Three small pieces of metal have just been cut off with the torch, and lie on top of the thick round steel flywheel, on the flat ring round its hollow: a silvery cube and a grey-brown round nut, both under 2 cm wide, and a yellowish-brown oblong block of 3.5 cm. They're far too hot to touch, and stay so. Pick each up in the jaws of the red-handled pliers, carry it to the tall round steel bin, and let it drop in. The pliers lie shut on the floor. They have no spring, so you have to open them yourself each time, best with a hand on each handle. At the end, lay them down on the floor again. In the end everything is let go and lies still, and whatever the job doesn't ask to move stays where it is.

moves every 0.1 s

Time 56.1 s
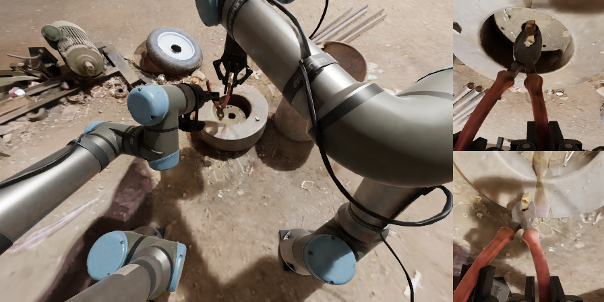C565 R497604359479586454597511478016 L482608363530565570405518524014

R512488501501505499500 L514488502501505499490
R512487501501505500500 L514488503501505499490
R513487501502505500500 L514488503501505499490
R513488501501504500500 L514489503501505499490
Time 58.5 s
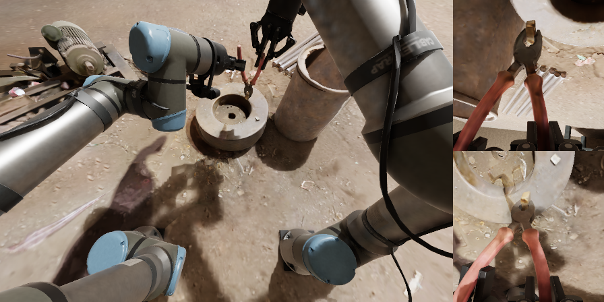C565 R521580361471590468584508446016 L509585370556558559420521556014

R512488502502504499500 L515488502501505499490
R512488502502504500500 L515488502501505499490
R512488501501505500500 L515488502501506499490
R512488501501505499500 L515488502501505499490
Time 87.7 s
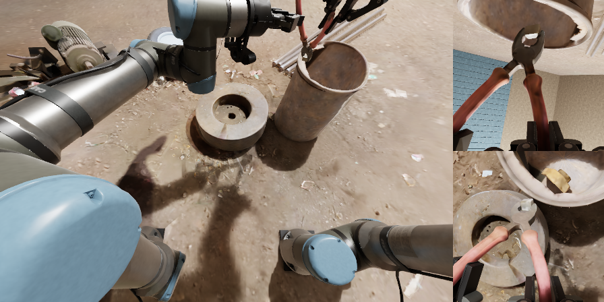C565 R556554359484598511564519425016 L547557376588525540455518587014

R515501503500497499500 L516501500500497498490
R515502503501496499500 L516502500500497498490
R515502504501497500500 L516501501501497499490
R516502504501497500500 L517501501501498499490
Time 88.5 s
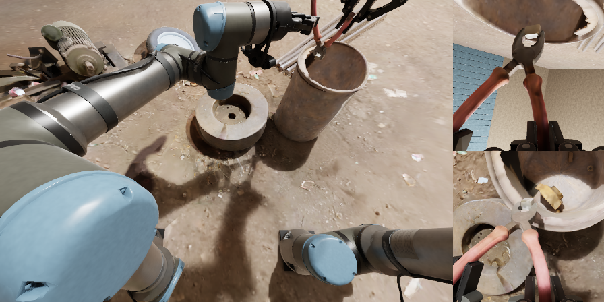C565 R568556361485598511570518431016 L557558378585522547449520584014

R513501503 L514501500
R511501503501498499500 L512500500501498499490
R509501502 L511500500
R508501502500497500500 L510500499501498499490
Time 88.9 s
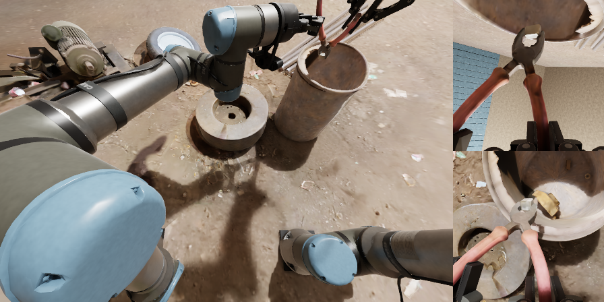C565 R572556362486598512572518433016 L561559378584521549447519583014

R508501502 L509500499
R507500502500498500500 L508500499
R506500502 L508500499500499500490
R506500502501498499500 L508500499
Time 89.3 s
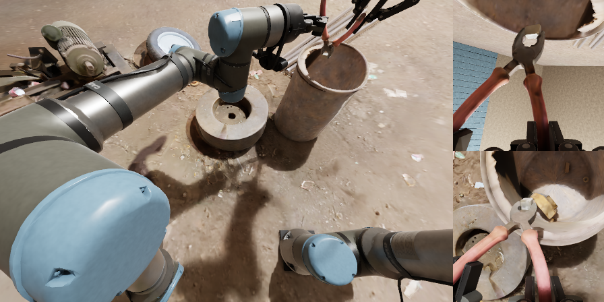C565 R574557362486598511573518434016 L563559379584521551445519582014

R505500501 L507500499
R504500501 L506500499500500499490
R504501501 L506501499
R504501502 L505501499501499499490
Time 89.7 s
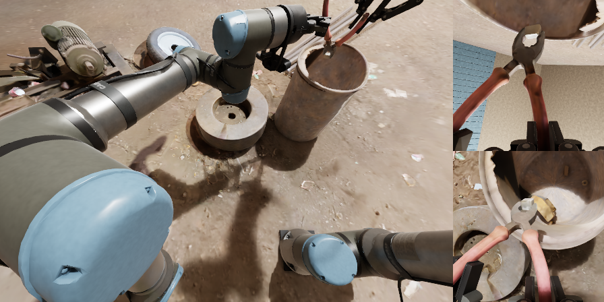C565 R576557363486598512574518435016 L565559379583520552445520581014

R503501502500499500500 L505500500
R503500501 L505500499
R502500501 L505500499
R502500501 L504500498
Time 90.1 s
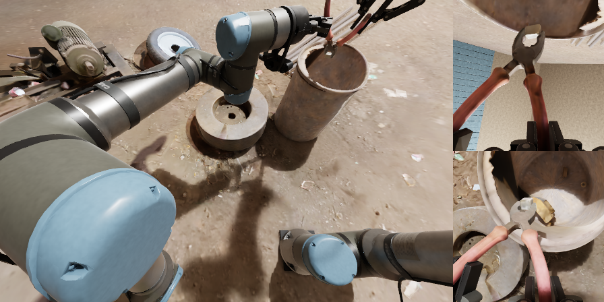C565 R577557363487598511574518435016 L566560379583520552444519581014

R502500501 L504500499500499500490
R502499501500499500500 L504500499
R502499501 L505500499
R502500501 L504500499
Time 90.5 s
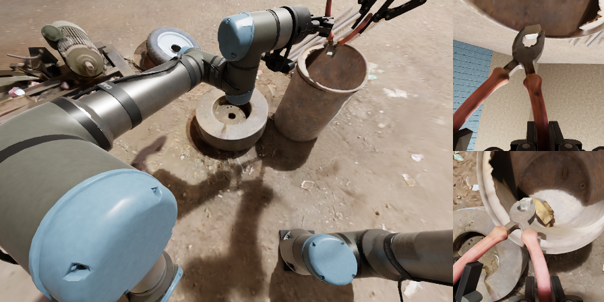C565 R578557363487598511575517436016 L567560379582520553443519580014

R502500501 L504500499
R502500501500499500500 L504500499
R502500501 L504500499500500499490
R503500501 L505500498
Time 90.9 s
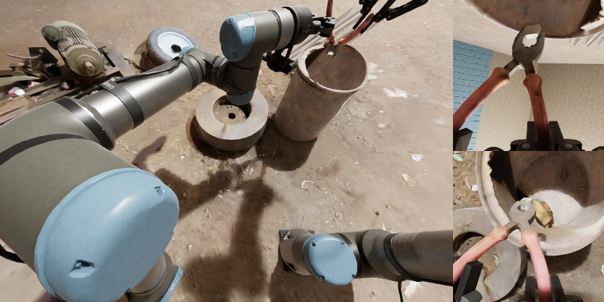C565 R579557364487599511575517436016 L568560379582519554443519580014

R502500501 L504500498
L503500499
L502499498
L502499498
L501499498
L501499498
L502499498
L502499498
L502499498
L501499498
L501499498
L501499498
L501499498
L501499498
R501500499502498502500 L500500500498501498490
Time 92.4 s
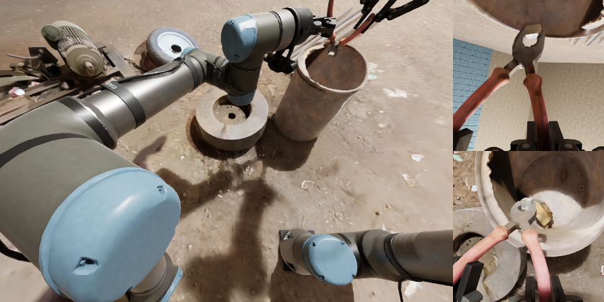C565 R580557364487598511575517437016 L568560380582519554443520580014

R503501497504496503500 L500501502497502497490
R505502496505495505500 L499501503495504495490
R506503495505496504500 L498501505496504495490
R505497496503498503500 L497501504497502497490
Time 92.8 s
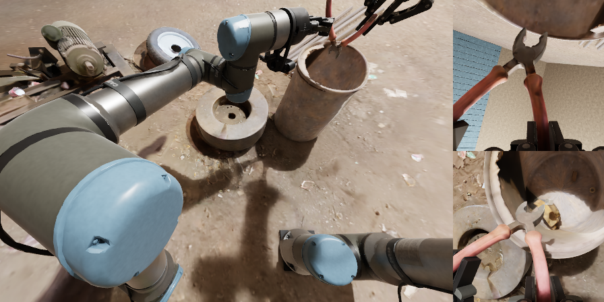C565 R581558363481597516577525442016 L568561380585517549448527581014

R504492496 L498501503
R503489497
R503491497
R503492498
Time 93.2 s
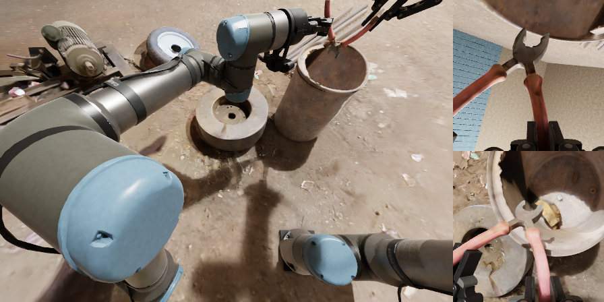C565 R582554362480597517577526442016 L568561381585517549448527581014

R503492498
R502493498
R502493498
R502494498
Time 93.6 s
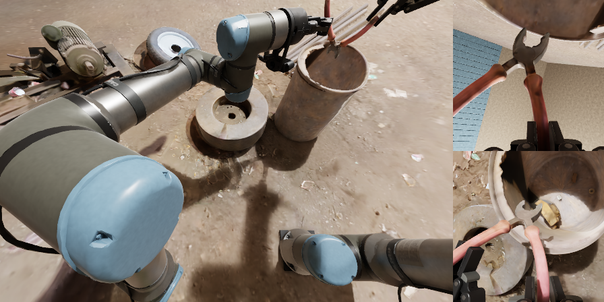C565 R583552362480597517577526442016 L567561381585517549448527581014

R502495499
R501496498
R501496499
R502496498
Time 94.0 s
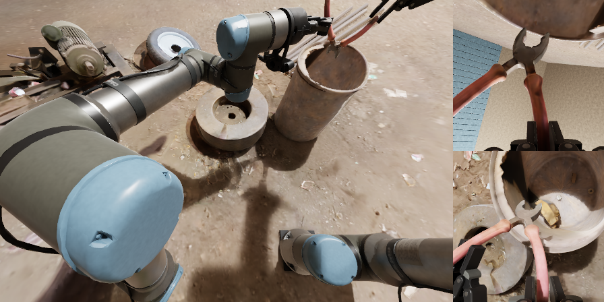C565 R583550361480597517577526442016 L567561381585517549448527581014

R502497499
R501497499500500500540
R501498499500500500540
R501497499500500500540
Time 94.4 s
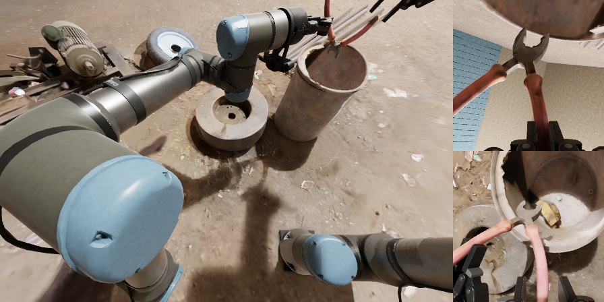C565 R583549361480597517577526442038 L567561381585517549448527581014

R501498499499500500540
R501497499499500500540
R501498499500500500530
R502498499500500500517
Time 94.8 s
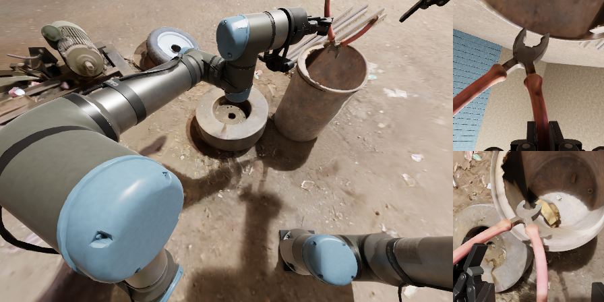C565 R583548361480597516577526442085 L567561381585517549448527581014

R501498499
R501497498
R501498498
R501498499
